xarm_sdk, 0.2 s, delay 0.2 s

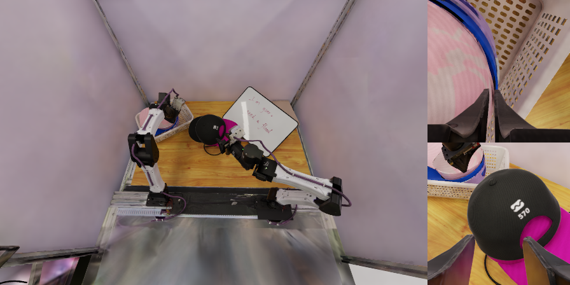R 227 -16 327, 79 61 -1, 61 -79 5, 43. L 473 291 143, 54 -13 -83, -50 -84 -19, 2. Camera -175 4 953, 51 3 -86, 2 -100 -2
right.set_servo_cartesian([226.8, -16.1, 327.3, 102.3, -87.2, 115.1])
right.set_gripper_position(430)
left.set_servo_cartesian([473.0, 291.0, 143.5, -166.9, -31.4, -37.5])
left.set_gripper_position(20)

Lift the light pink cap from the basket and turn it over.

right.set_servo_cartesian([226.9, -16.2, 327.4, 101.6, -87.1, 115.8])
right.set_gripper_position(417)
left.set_servo_cartesian([470.7, 291.8, 141.5, -167.2, -30.7, -37.2])
left.set_gripper_position(0)
